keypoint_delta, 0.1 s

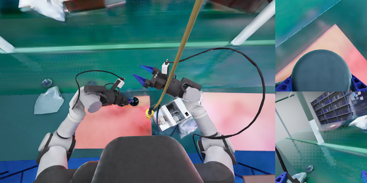R 5 544 336, -87 -13 48, 39 41 82, 92. L -60 731 253, 60 73 32, 72 -32 -62, 68. Camera 855, 0 93 37, 100 0 0

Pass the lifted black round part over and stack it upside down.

R500500500498499496501502504 L514524472448531539510485497
